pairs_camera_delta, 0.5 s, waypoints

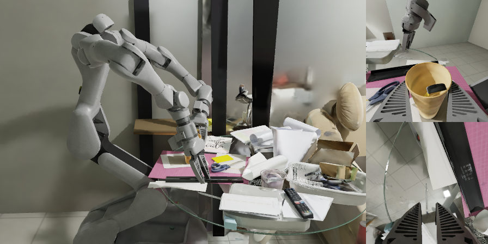R 88 230 1672, 35 93 13, 50 -31 81, 35. L 42 103 1943, -23 75 -62, -96 -9 25, 99. Camera 865, 0 -94 -34

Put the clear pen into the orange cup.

R: position x=-5 y=+38 z=+11 rotation rx=-1.1 ry=-1.1 rz=-1.4 grip=-1 | L: position x=-1 y=+1 z=+2 rotation rx=+0.3 ry=+0.0 rz=+0.2 grip=-40
